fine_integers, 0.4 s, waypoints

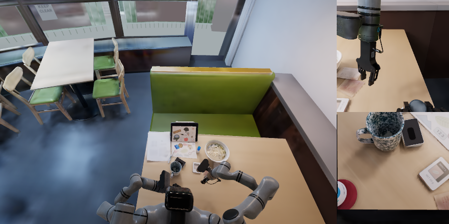R 295 -209 115, 11 14 -98, 76 -64 0, 33. L 173 -40 209, 0 -82 -57, -100 0 0, 30. Camera -73 56 1288, 65 2 -76, 6 -100 2
29493,-20923,11513,-27711,-12886,-2458,3343,17257,-3987,20890,16406,-16474,8526,2972

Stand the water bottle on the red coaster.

29515,-20925,11516,-27717,-12879,-2465,3400,17295,-5255,20475,16536,-16356,8609,0
